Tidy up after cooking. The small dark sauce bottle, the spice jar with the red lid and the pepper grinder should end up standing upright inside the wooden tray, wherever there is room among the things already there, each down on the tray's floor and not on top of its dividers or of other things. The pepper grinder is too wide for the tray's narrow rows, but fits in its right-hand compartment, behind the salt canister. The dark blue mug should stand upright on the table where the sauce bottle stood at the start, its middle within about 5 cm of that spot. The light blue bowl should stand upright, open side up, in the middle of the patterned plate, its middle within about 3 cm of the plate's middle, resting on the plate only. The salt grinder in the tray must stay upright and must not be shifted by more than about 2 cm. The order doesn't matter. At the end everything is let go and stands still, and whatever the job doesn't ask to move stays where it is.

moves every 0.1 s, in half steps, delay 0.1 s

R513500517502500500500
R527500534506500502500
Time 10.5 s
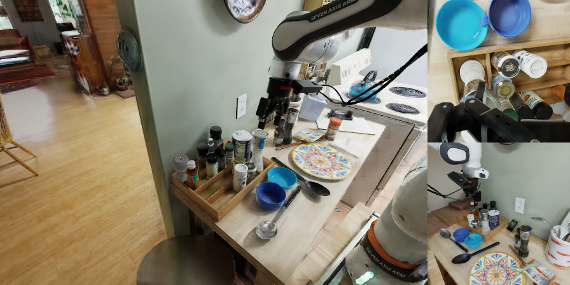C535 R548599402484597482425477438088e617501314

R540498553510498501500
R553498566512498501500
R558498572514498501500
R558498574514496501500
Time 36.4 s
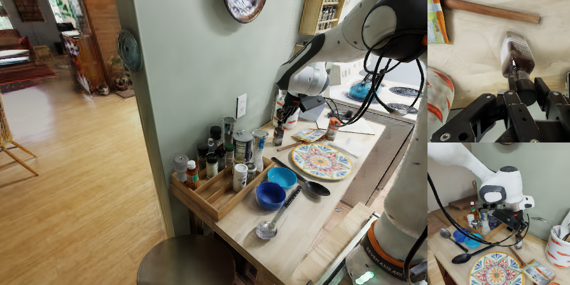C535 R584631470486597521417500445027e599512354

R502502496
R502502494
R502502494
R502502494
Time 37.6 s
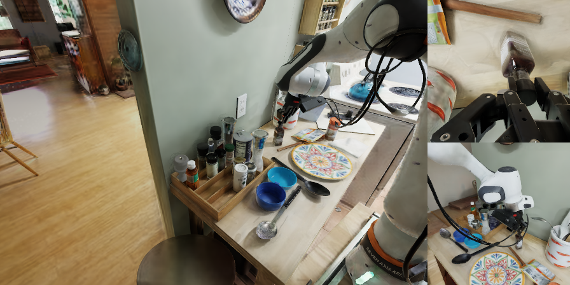C535 R585630470486596522416500446027e599511352

R491340491
R487322489
R475322482
R464330475
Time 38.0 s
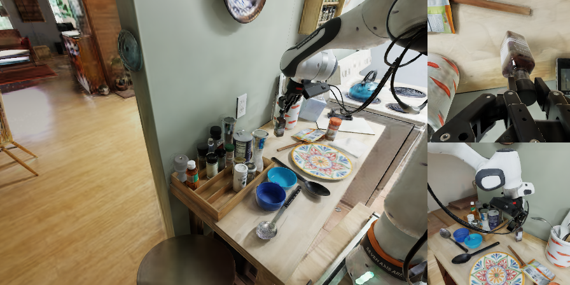C535 R583612469486596522416500446027e604507344

R453356468498496498490
R447380464498494498490
R443408462498490498490
R441428464498490496490
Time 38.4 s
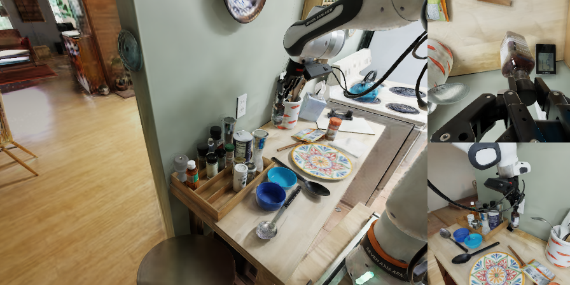C535 R576594464484596522417499444027e608504335

R441444462500488496490
R439454463500490496490
R439464461500490496490
R438470457500490496490
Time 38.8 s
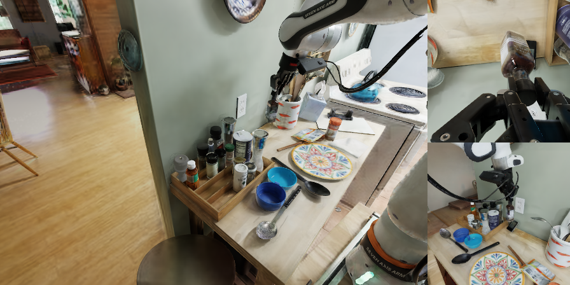C535 R566589458483596521420499440027e609503331

R440474452500490496490
R440476452500492496490
R440476450500492496490
R440474452500492496490
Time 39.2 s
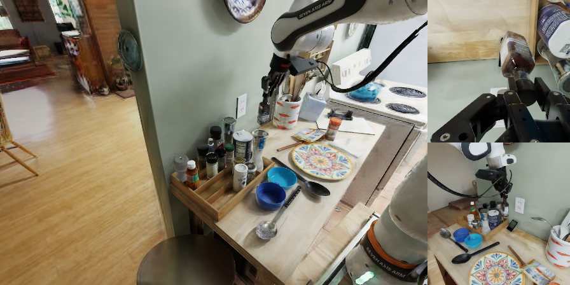C535 R556588452482596520423499436027e609502329

R440474452500490498490
R442474454502490498490
R444476452502490498490
R444476452502492498490
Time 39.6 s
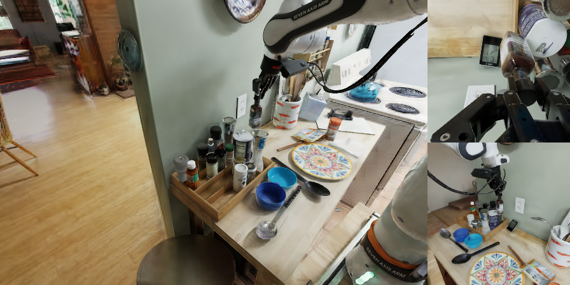C535 R545588445481597518427498432027e609502327

R444476450502492498490
R444476450502490498490
R446476448504490498490
R450478448504488498490
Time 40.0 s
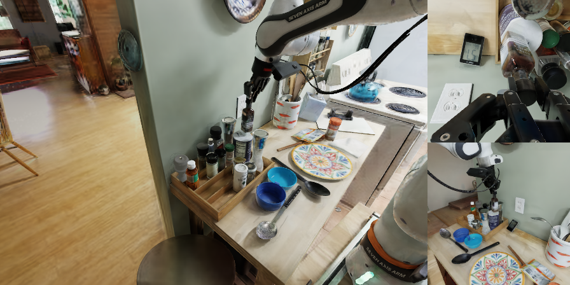C535 R536588437480597517430498429027e609502325

R451478444504488498490
R453478443504488498490
R455480441504486498490
R457480441504486498490
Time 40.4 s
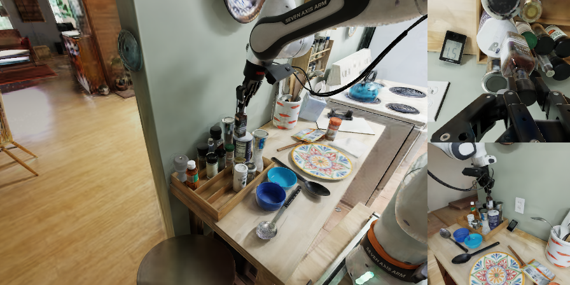C535 R528589428480597515435498424027e609502323

R461480439504486500490
R463480437506486500490
R463482437506486500490
R463482435506484502490
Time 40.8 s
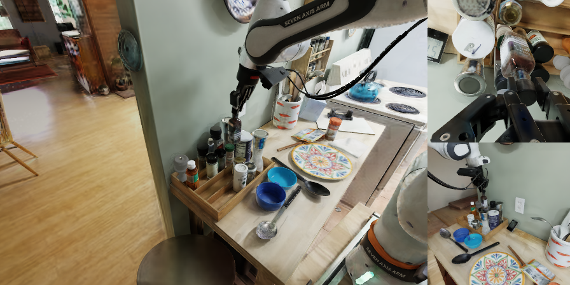C535 R521590418479597513441498419027e610501320

R463484437506484502490
R463484437506484502490
R465492439504482502490
R463498439504478502490
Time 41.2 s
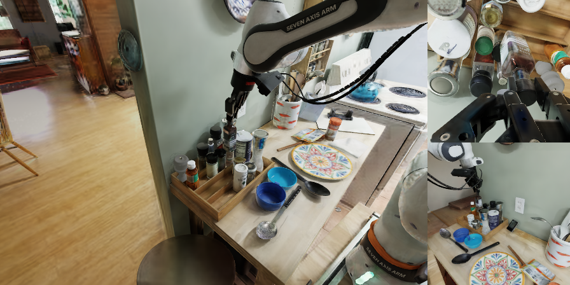C535 R516591408479597512447499415027e612501317

R468512446504484502490
R468524454504488504490
R478538470504492504490
R483548481502496504490
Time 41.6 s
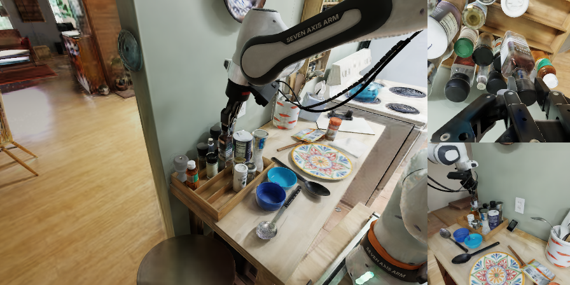C535 R511596399479597511454500411027e612501316

R485556493
R486560501
R482558505
R481552508
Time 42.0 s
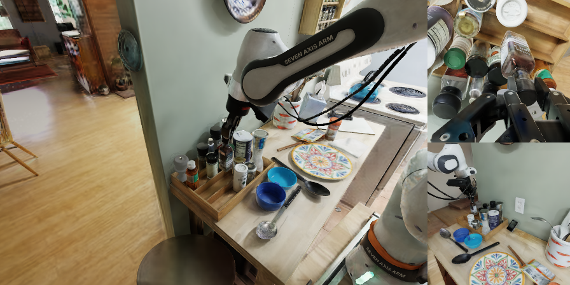C535 R512607396479597511454500411027e611501317

R477544508
R477536508
R477532508
R477532508
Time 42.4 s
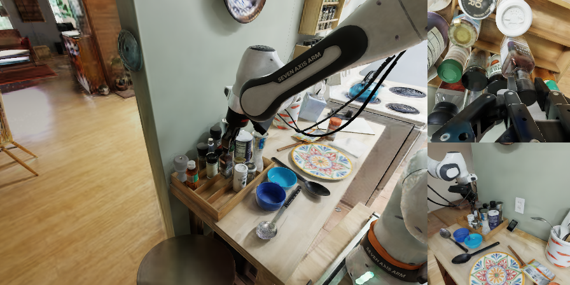C535 R512616396479597511454500411027e607502320

R479534508
R479534508
R479528508
R479516508
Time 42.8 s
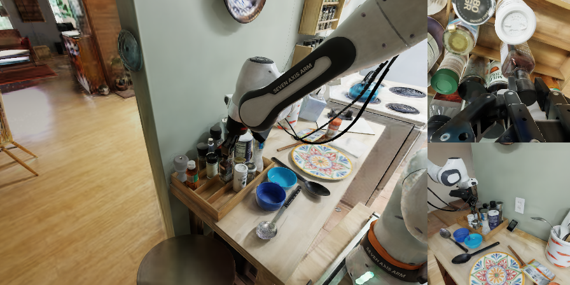C535 R512623396479597511453500412027e604502323

R477510508
R477506508502496504490
R479506508502496504490
R479502508
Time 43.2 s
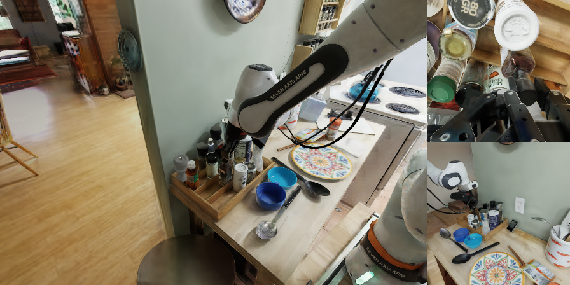C535 R512627396479597511453500412027e602502324

R479504508
R479504510
R479506508
R481506508
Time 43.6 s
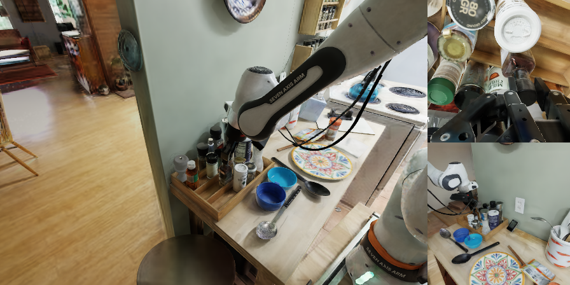C535 R512628396479597512453501412027e601503325

R481504508
R480504506
R480504506
R480504506
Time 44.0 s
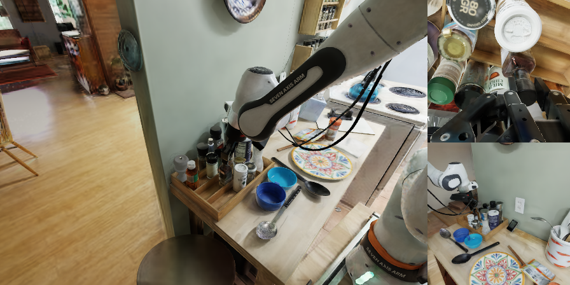C535 R512628396478597512454501411027e601503325

R482504505
R484504505
R488506505
R492506505
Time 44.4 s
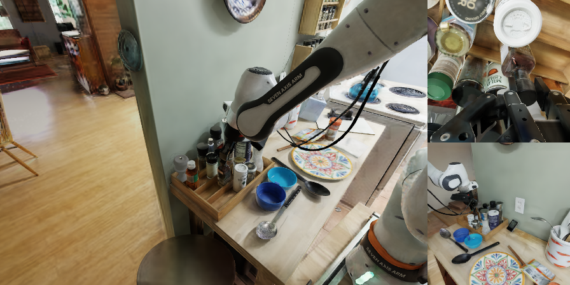C535 R510628397477596512455501411027e600503326

R496506502
R498506500
R500506500
R500506500
R500506500
R502506500
R502506500
R502506498
R502506498
R502506498
R502506498498500500528
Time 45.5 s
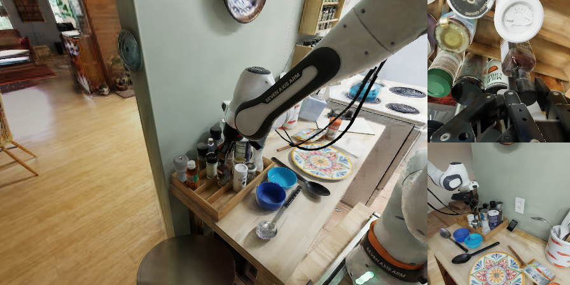C535 R509628397477596512455501411027e599503326

R502504498498500500528
R502504498498500498528
R502498500500500500519
R506464502502500500509
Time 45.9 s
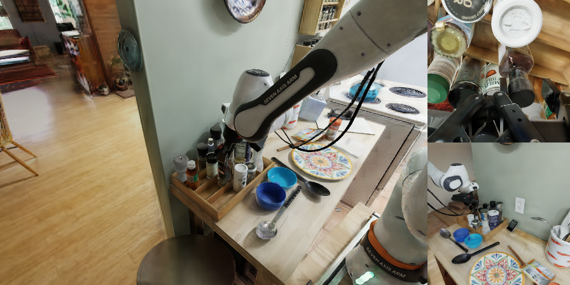C535 R510630396477597511455500411050e599503327

R512436501
R529426486
R550422468
R568442451500506494488
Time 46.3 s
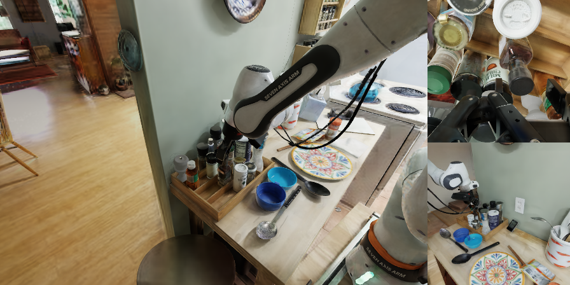C535 R509626397476596512455500411054e601503325

R583464437501510490488
R591488431501516486491
R593502429503518484500
R593510433505520484500
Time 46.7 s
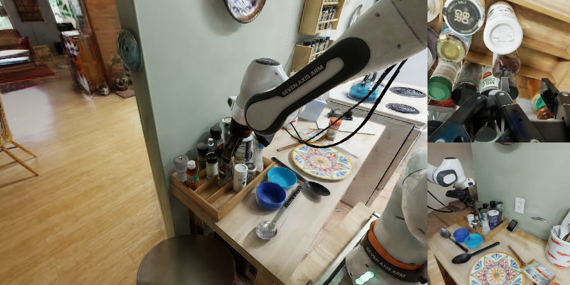C535 R515622390479597511452499412042e608501319

R593512437505520482500
R594514441507520481500
R592514443507520483500
R592516445507520481500
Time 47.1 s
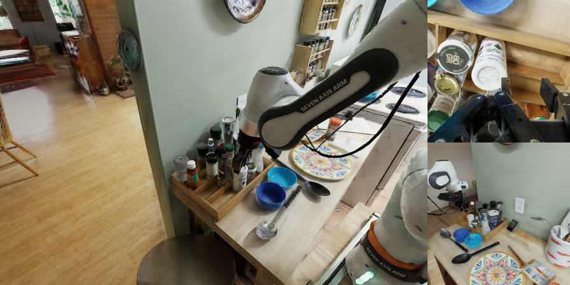C535 R523626380485598512446502416042e613501313

R594520447507522481500
R592522451508524479500
R589522457510524479500
R574514472511518483500
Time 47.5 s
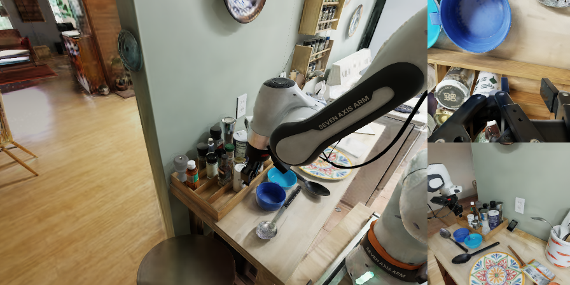C535 R532631372493599512439506421042e617502307

R567514481509514487500
R563512487509510489500
R562514491507508491500
R556512492510506493500
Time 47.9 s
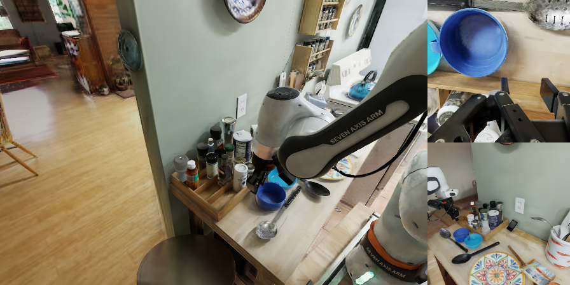C535 R537634367498599513436508424042e618502304

R546506498510504495500
R538504501510504497500
R533506506510504497500
R531508506510504497500
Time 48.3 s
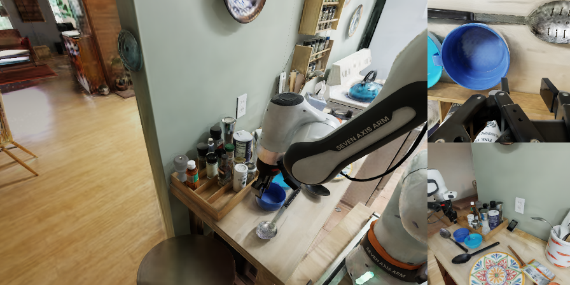C535 R541637365499599513435509424042e619503303

R529512506510504497500
R529514506510504497500
R529512508510504497500
R527508510508504495500
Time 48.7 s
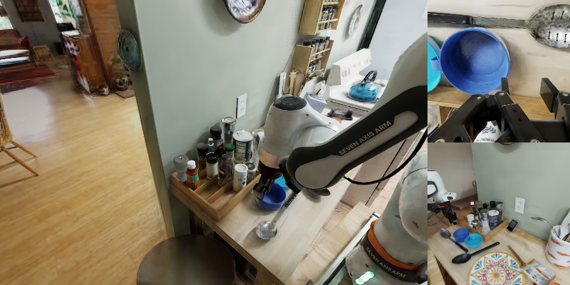C535 R542639364499599513435509424042e619503303

R523504512508504495500
R521502514508504495500
R519500513508504495500
R519500513508504497500
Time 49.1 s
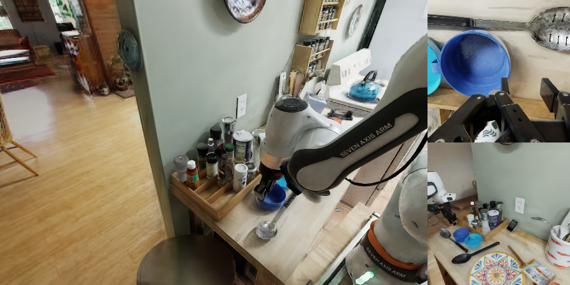C535 R542639364499599513435510425042e619503303

R517500511506502498500
R513500507
R508498503
R504496502
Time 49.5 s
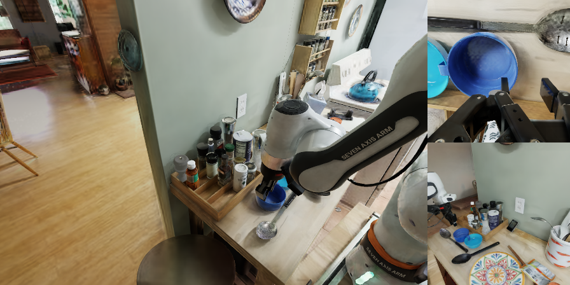C535 R544640365501599516434512426042e619503302

R502494500
R500494500
hold
hold
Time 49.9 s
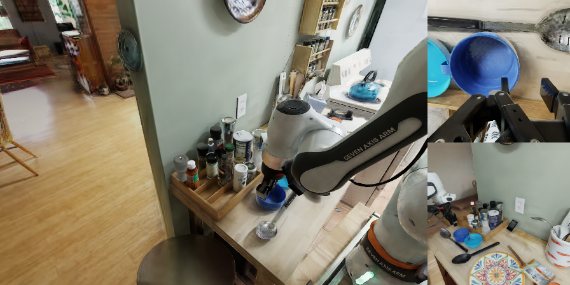C535 R545639366500599517434513426042e619503301

hold
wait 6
R502522498
R502540500
R502558504
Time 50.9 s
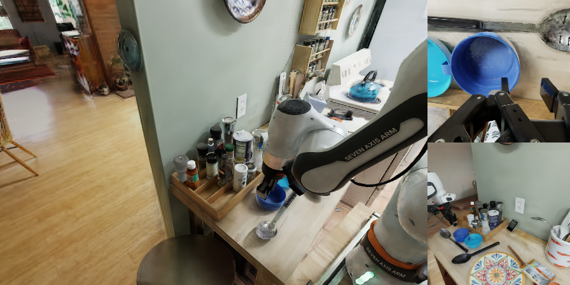C535 R545640365500599517434513426042e619503301

R501566508
R499564510
R495558510
R493548511
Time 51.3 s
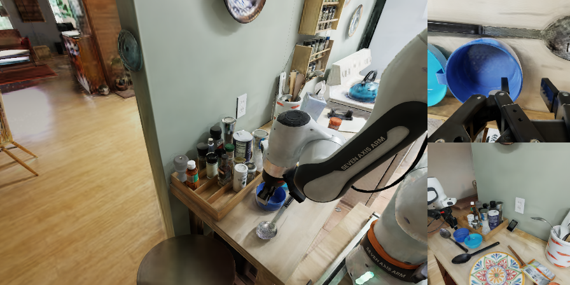C535 R546647366501598517435514425042e613502306

R491540509
R489534509
R487524509
R487522509
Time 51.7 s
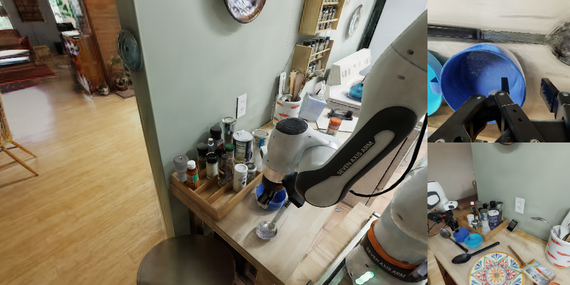C535 R547652366501599517435514425042e607502311

R485522509
R487524511
R487520509
R487516507
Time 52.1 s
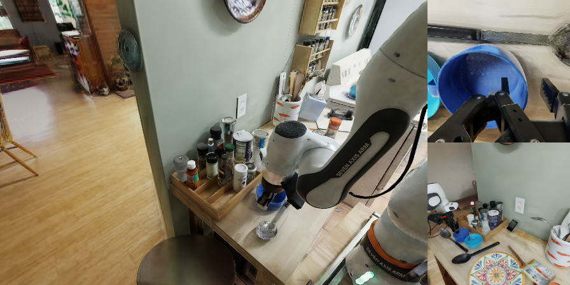C535 R547654367501598517435514425042e604502313

R484510505498504502460
R484506505498504502460
R485504507500504502461
R487504507498502502472
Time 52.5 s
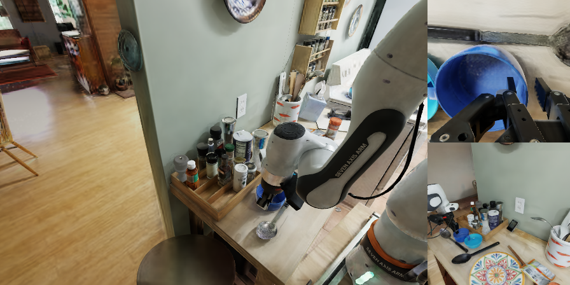C535 R547655367502598517435514425024e603502315

R490506505498502502482
R492506503498502502493
R496506500
R498506498
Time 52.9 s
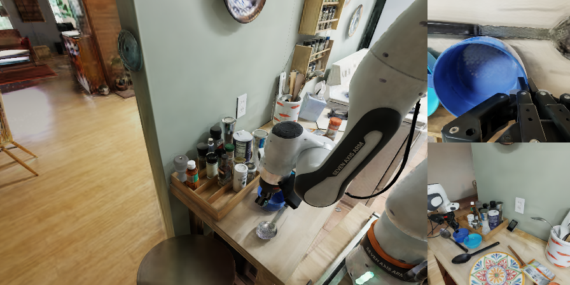C535 R545655368501598517434514426005e602502316

R498506496
R498506496
R500504496
R500504496
R500504496
R500504496
R500504496
R500504496
R498482494
R495458492
R493416490
R495378488
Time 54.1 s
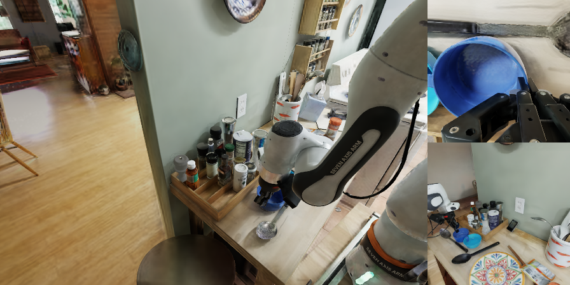C535 R545654368501599516433512427004e604502314

R510366503
R529370514
R550400524502492502496
R562430527498488502496
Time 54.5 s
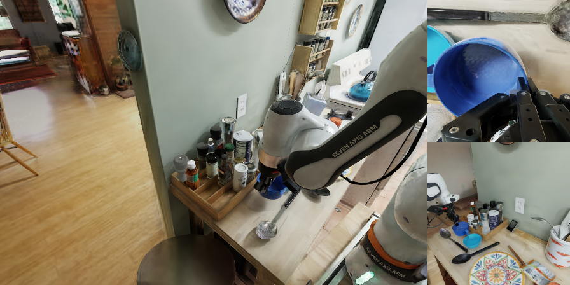C535 R544639371502598518433514427004e615502305

R568458529496486502496
R572476528496488502496
R575486532496488500496
R575488536498488500496
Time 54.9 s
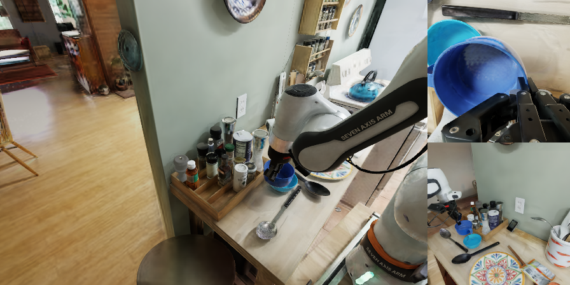C535 R552634378500599517436513424004e622503300

R573488540500488500496
R570490543500488500496
R568490543500486502496
R564490543502486502496
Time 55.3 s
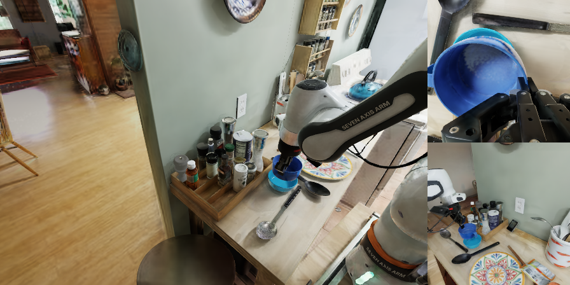C535 R563634386501599516439513422004e623504300

R562492545502486504496
R558494548502486504496
R554496550500486502496
R550498554500486502496
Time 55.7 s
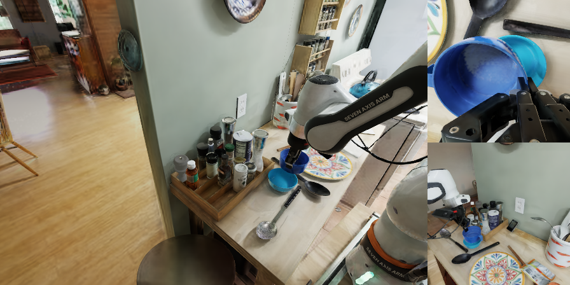C535 R572634394500599517442514420004e623503301

R545498561500486502496
R541498567500486502496
R538498571498486500496
R534500574498484500496
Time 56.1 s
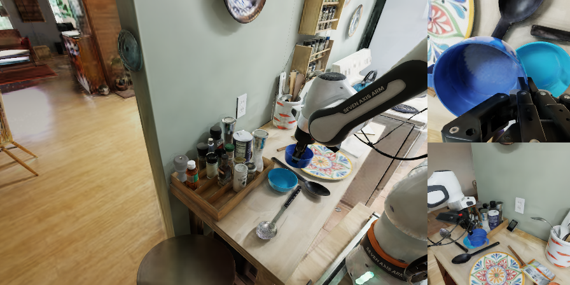C535 R580634402498599517445513417004e622503305

R528500578500484500496
R522500581500484500496
R514500581500486502496
R506498582498486502496
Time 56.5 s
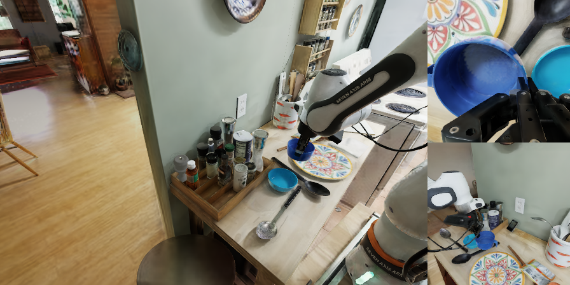C535 R586634413499599517450514415004e619502314

R496498583498486504496
R486498583498484504496
R479498586498484504496
R475498586498486504496
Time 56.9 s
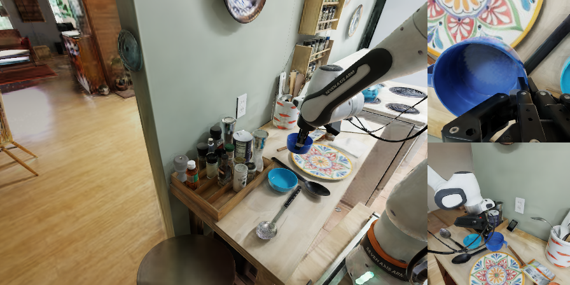C535 R589635425498599517455514412004e615502324

R469498587498486504496
R466498585498486504496
R464496583498486504496
R462496583496486504496
